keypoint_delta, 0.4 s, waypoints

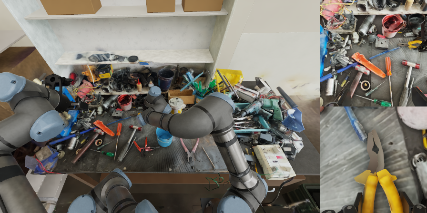R -158 908 686, -37 93 10, 11 -6 99, 57. L -395 502 416, -1 88 47, 100 0 1, 87. Camera 923, -2 76 65, 100 2 0

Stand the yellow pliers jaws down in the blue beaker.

R501481498505497540495501459
